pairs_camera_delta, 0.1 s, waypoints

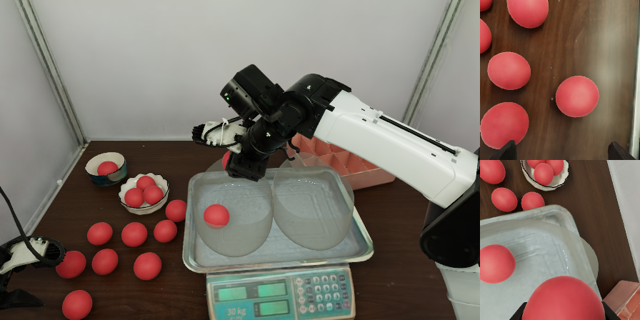R -6 5 630, -36 33 87, 24 -87 43, 53. L -379 237 589, 47 60 65, 12 68 -72, 75. Camera 657, 0 -77 -64

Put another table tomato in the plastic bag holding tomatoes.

R: position x=+7 y=+5 z=+6 rotation rx=+1.1 ry=+1.5 rz=-3.4 grip=-2 | L: position x=+8 y=+12 z=-11 rotation rx=-4.0 ry=+1.4 rz=-0.7 grip=+1
